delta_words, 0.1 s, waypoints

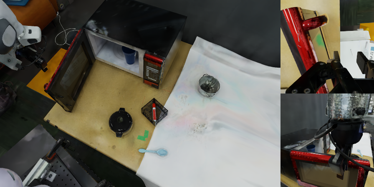R -457 683 493, 1 100 0, -86 1 52, 37. Camera 966, 0 89 46, 100 0 0

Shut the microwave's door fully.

R right 30 down 40 near 10 tipaway 2 ccw 1 close 37
